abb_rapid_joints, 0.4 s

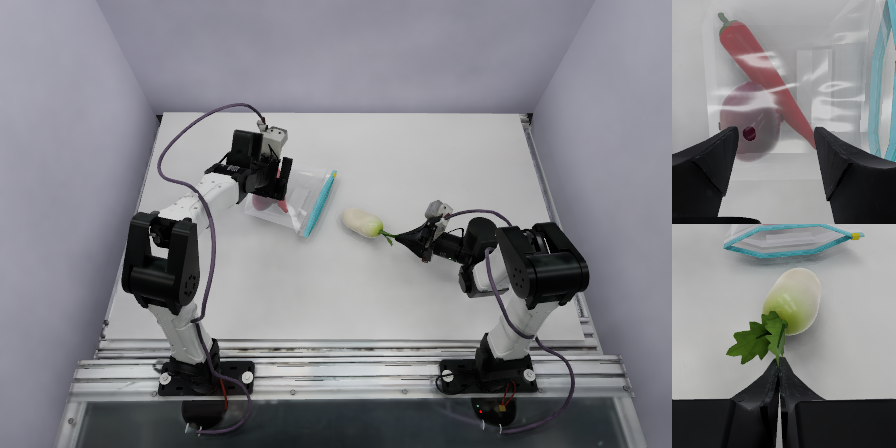R joints 6 103 19 73 -56 -9, 310 -132 73, 45 88 -12, 89 -46 0, 1. L joints -14 103 73 -17 4 3, 445 183 102, 63 -24 -74, -34 -94 2, 65. Camera -170 29 967, 50 -1 -86, -1 -100 0
T_ROB_R: MoveAbsJ [6.1,102.7,18.7,73.0,-56.0,-9.1], vmax, fine, tool0;
T_ROB_R: g_MoveTo 1.2;
T_ROB_L: MoveAbsJ [-14.1,103.3,72.7,-17.3,4.5,3.5], vmax, fine, tool0;
T_ROB_L: g_MoveTo 64.6;

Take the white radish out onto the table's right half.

T_ROB_R: MoveAbsJ [-0.2,99.6,14.7,70.8,-58.9,-11.7], vmax, fine, tool0;
T_ROB_R: g_MoveTo 0.0;
T_ROB_L: g_MoveTo 64.5;
